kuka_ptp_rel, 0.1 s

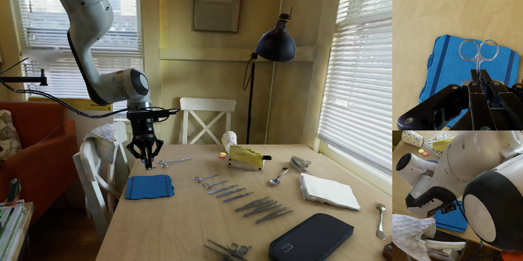R joints 18 23 14 -124 -37 125 -30, 457 185 83, 0 -46 -89, -100 1 -1, 5. Camera 252 -579 432, 43 86 -27, 90 -44 3

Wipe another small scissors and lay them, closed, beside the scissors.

PTP_REL {A1 0.63, A2 0.86, A3 -0.06, A4 1.08, A5 -0.09, A6 -0.89, A7 0.69}
GRIP(0.0)
